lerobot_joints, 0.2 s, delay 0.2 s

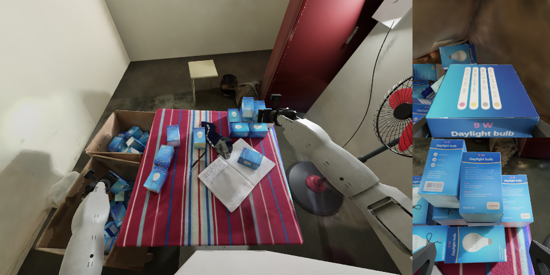R joints -27 -39 39 88 -71 -37 -36, 718 -262 192, 71 0 -71, -1 -100 0, 88. L joints -14 21 18 -80 62 31 -29, 432 598 -31, 47 31 -83, 76 -61 20, 67. Torso joints -161. Base. Head 0 57. Camera 160 62 830, 55 0 -84, 0 -100 0
{"right_j1.pos": -27.2, "right_j2.pos": -39.2, "right_j3.pos": 39.1, "right_j4.pos": 87.8, "right_j5.pos": -71.2, "right_j6.pos": -37.2, "right_j7.pos": -36.3, "right_grip.pos": 98, "left_j1.pos": -13.8, "left_j2.pos": 21.2, "left_j3.pos": 18.5, "left_j4.pos": -80.5, "left_j5.pos": 62.1, "left_j6.pos": 31.2, "left_j7.pos": -28.9, "left_grip.pos": 75, "t1.pos": -161.1, "forward.pos": 0.0, "left.pos": 0.0, "turn_left.pos": 0.0, "pan.pos": 0.0, "tilt.pos": 57.0}

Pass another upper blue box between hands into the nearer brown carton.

{"right_j1.pos": -28.9, "right_j2.pos": -39.2, "right_j3.pos": 42.4, "right_j4.pos": 85.6, "right_j5.pos": -71.9, "right_j6.pos": -35.3, "right_j7.pos": -35.6, "right_grip.pos": 99, "left_j1.pos": -12.0, "left_j2.pos": 21.2, "left_j3.pos": 17.4, "left_j4.pos": -76.4, "left_j5.pos": 61.8, "left_j6.pos": 30.9, "left_j7.pos": -28.4, "left_grip.pos": 71, "t1.pos": -161.1, "forward.pos": 0.0, "left.pos": 0.0, "turn_left.pos": 0.0, "pan.pos": 0.0, "tilt.pos": 57.1}
